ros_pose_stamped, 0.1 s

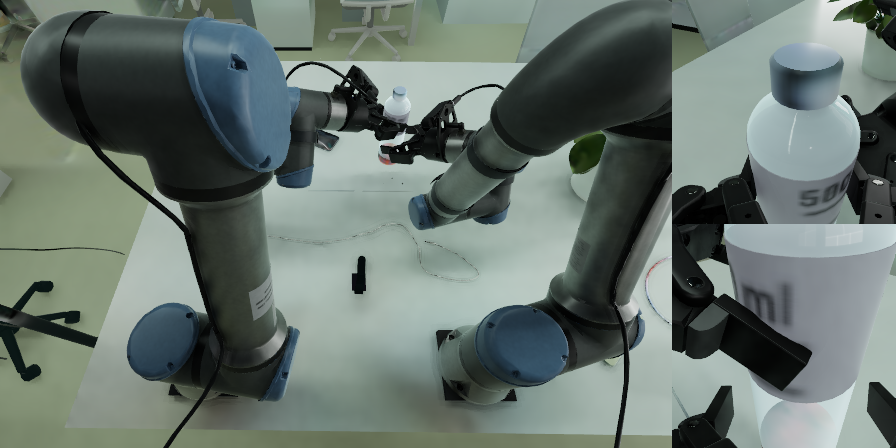R 520 -129 143, 58 69 -44, 77 -64 0, 88. L 521 -130 206, 38 -81 -44, -90 -43 0, 57. Camera -108 -1 761, 51 2 -86, 1 -100 -1
right_pose: {position: {x: 0.5203, y: -0.1288, z: 0.1431}, orientation: {x: -0.769, y: -0.357, z: -0.481, w: 0.224}}
right_gripper: {position: 0.0876}
left_pose: {position: {x: 0.5214, y: -0.1300, z: 0.2064}, orientation: {x: 0.716, y: -0.453, z: 0.448, w: 0.285}}
left_gripper: {position: 0.0572}

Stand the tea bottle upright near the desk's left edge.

right_pose: {position: {x: 0.5124, y: -0.1393, z: 0.1489}, orientation: {x: -0.771, y: -0.356, z: -0.477, w: 0.226}}
left_pose: {position: {x: 0.5213, y: -0.1301, z: 0.2064}, orientation: {x: 0.716, y: -0.454, z: 0.447, w: 0.286}}
left_gripper: {position: 0.0171}
